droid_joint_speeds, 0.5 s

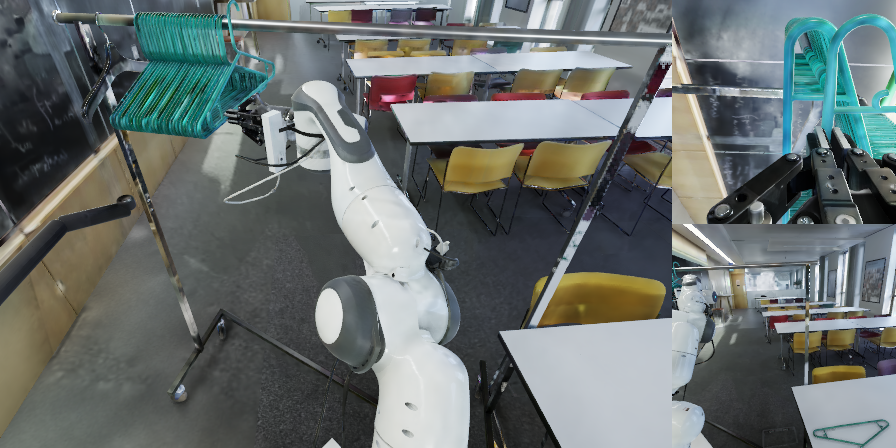R joints 32 36 42 -60 67 130 -1, 301 793 673, -46 89 0, -3 -2 100, 8. Camera -117 -14 994, 55 58 -60, 72 -69 -1

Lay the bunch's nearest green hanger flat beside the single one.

[-0.26, -0.16, 0.04, -0.23, 0.14, -0.15, -0.08, 1.00]
